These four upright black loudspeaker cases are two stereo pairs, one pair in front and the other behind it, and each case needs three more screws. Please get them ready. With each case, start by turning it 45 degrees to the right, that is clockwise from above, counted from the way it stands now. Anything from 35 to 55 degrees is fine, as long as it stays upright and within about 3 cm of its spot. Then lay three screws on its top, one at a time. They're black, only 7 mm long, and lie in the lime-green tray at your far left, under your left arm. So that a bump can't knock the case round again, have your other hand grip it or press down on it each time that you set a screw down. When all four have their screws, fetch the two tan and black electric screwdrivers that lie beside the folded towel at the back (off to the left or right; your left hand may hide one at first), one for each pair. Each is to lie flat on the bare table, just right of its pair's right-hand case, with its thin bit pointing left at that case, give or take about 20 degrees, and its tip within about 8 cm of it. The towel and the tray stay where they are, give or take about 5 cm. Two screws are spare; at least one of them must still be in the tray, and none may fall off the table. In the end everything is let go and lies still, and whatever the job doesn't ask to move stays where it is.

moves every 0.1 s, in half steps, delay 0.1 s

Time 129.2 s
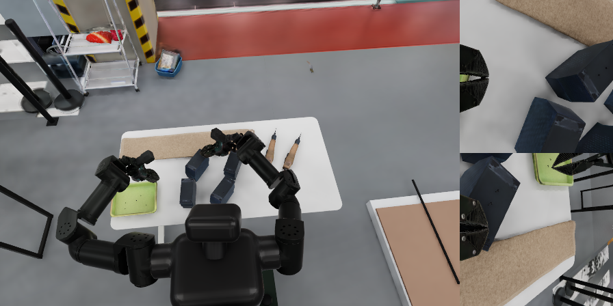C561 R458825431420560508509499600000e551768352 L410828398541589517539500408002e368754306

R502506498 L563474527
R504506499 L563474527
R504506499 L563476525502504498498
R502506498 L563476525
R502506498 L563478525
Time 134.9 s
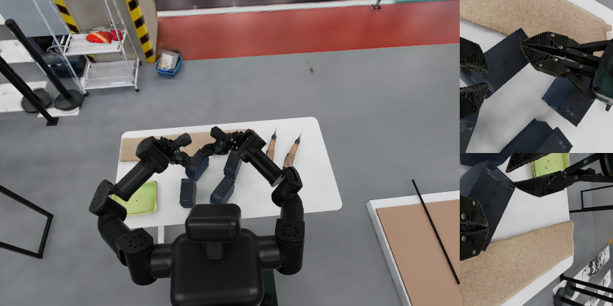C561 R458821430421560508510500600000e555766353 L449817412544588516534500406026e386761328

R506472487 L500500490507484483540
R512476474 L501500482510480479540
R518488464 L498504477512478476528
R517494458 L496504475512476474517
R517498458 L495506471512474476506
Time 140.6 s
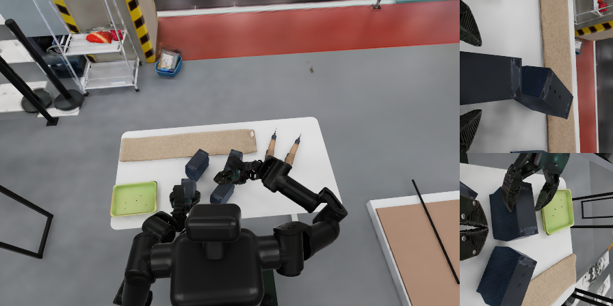C561 R479812387421560508510500600000e593771328 L445831383500562579600500501078e412796259

L500496498500504500460
L500494500500510500460
L502492502502520500460
L502490502502526500460
L498492502502530500490
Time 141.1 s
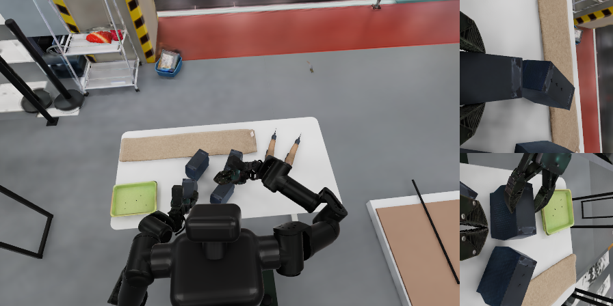C561 R479812387421560508510500600000e593771328 L446831382510562578599499487062e405793260

L497492506502532500490
L495494505502532502490
L495492505504532503490
L497492504504534501490
L495494505502534502490
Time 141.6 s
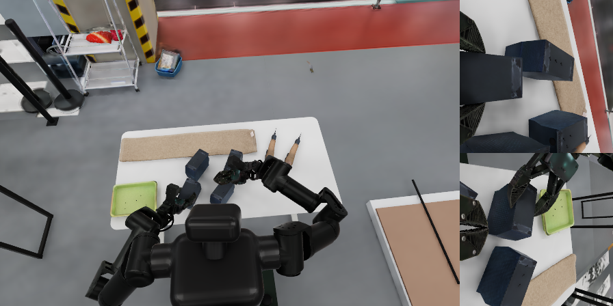C561 R479812387421560508510500600000e593771328 L447831382535562571590498457062e388784264

L493494505502532502490
L495492507504532503490
L497496504502530502490
L497498506502526500490
L499498506504520501490
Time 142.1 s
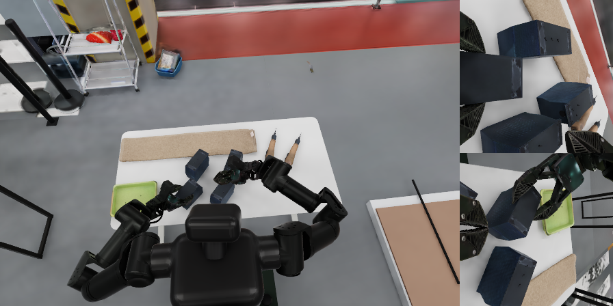C561 R479812387421560508510500600000e593771328 L447831382553562558575499433062e377775270

L497500504504516501490
L500498502502508500490
L497498504
L497498504
L497498504
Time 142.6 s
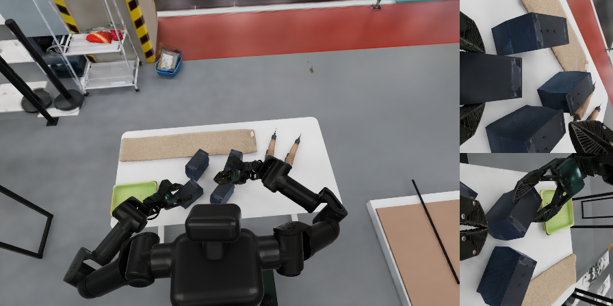C561 R479812387421560508510500600000e593771328 L447831382557561555570499429062e374773272

L497498504
L497498504
L497498504
hold
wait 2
L502498500500502500522
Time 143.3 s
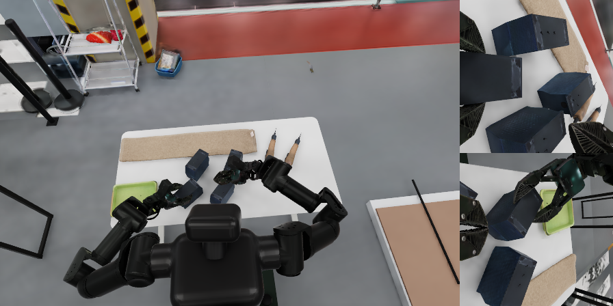C561 R479812387421560508510500600000e593771328 L447831382556561555570500429062e374773272

L502498500500502500522
L502494498500500500520
L503492496498500500509
L503480496
L500470498
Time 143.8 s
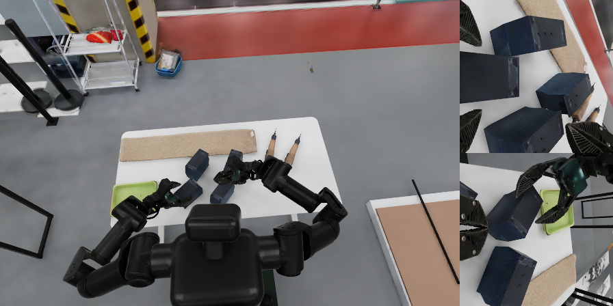C561 R479812387421560508510500600000e593771328 L447828382556562555570500429083e374772272

L500470500
L500474498
L502486498
hold
hold
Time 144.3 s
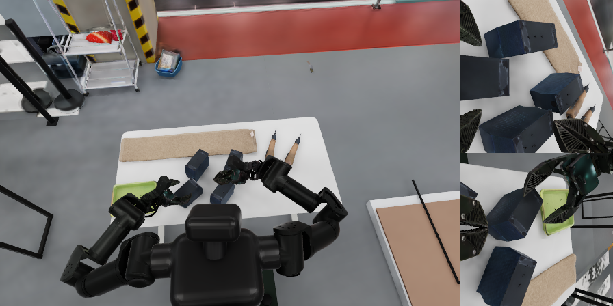C561 R479812387421560508510500600000e593771328 L447823383556561556570500429083e373771273

L503502496
L503502496
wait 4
R496500499 L494490499500496502460
R492500501 L486478500498494502460
R486500500 L466478498497490504460
R482502501 L443490499495486505460
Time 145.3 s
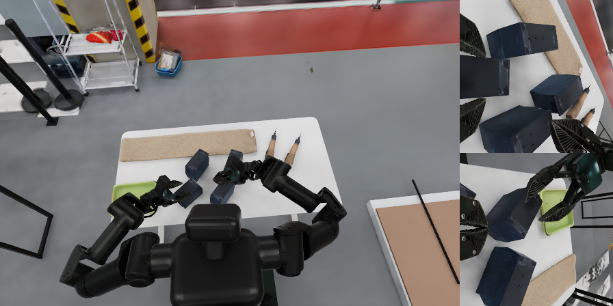C561 R477812387421560508510500600000e592772329 L444820382553563557573500432045e372770272

R479500503 L434500493493484505471
R477500502 L430502495495482507482
R477500502 L430506493495484507493
R478502500 L432508493493484505500
R479502503 L430512493491482505500
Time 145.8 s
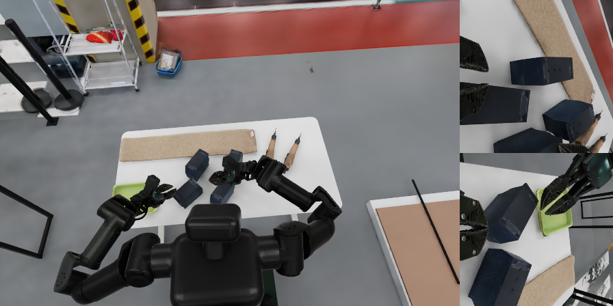C561 R472813387421560508510500600000e588773331 L427821380541569559582500443017e371767266

R479502503 L430510496493482505500
R477502502 L430512496493482503500
R478502500 L430514495493480503500e511512484
R477500502 L430516493491480505500e512512488
R479500503 L432514495491482503500
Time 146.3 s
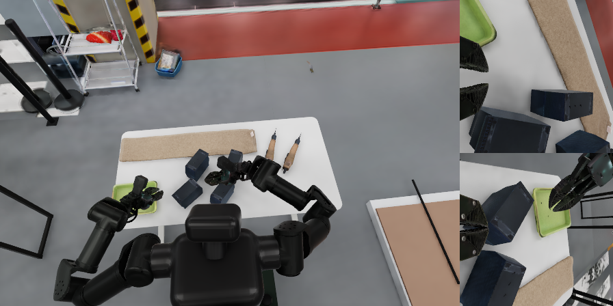C561 R467814387421560508510500600000e584775333 L409825378528576559590500457017e372767263

R477502502 L432512497493482503500
R477502502 L430516495493482503500
R478502500 L432518493491482503500
R479502503 L432520493491482503500
R479504503 L434518497494482501500
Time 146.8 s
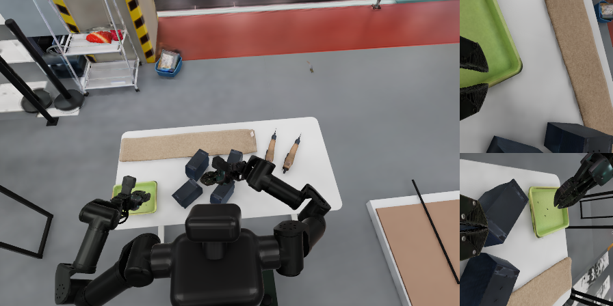C561 R461815387421560508510500600000e580777335 L392829376517580557596500471017e373768263

R479502503 L434520495492482501500
R478502500 L434522495492482501500
R478504500 L436522497491482503500
R479504503 L436526495491482503500
R479504503 L440526496492482501500
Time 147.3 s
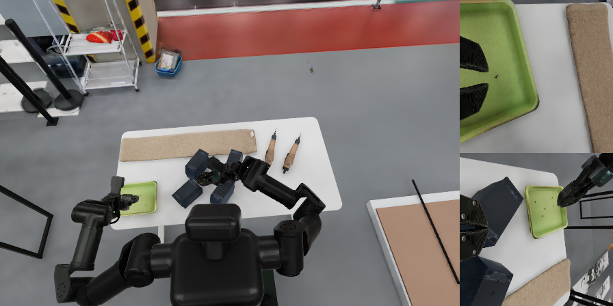C561 R456816387420560507510500600000e575778336 L375836375507585552599500487017e373769265

R479504503e478512500 L439532492492482501500
R480506501e478512498 L446534495494484499500
R486504498 L466524496496490499500
R492506501 L476524498496492499500
R494510501 L474528500496492499500
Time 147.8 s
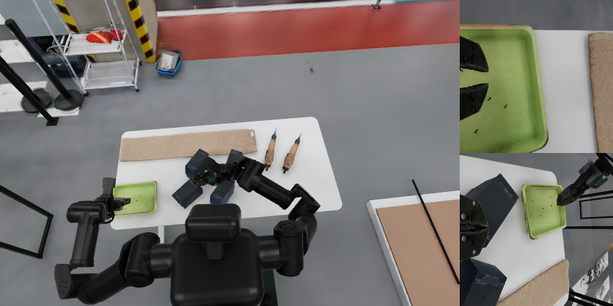C561 R452817387421560508510500600000e571780336 L364843373501588548600500498017e373770268

R492510499 L476530498496490499500
R494506499 L486518500498494500500
R496506499 L494518501e495496503
R498506500 L496520501498498500500e495494503
R498506500 L495520495
